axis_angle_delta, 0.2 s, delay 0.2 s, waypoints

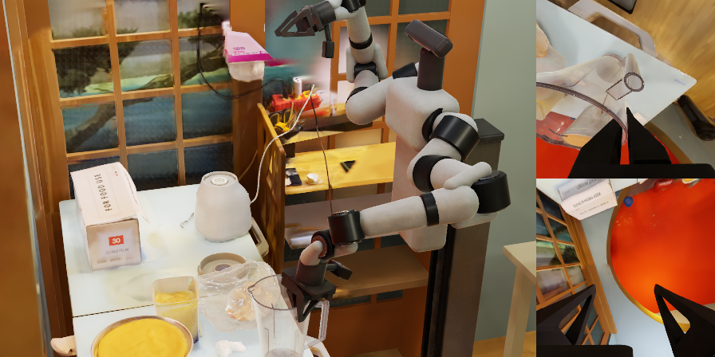R 272 -252 611, 94 -2 -35, 12 96 26, 89. L 418 349 188, 18 -1 -98, -40 91 -9, 5. Camera 890 1701 1203, -26 -86 -44, -96 28 0

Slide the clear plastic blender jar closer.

left position: 0.2 -0.2 -0.1; rotation: -0.39 -0.34 -0.85 0.6; gripper: 0.0
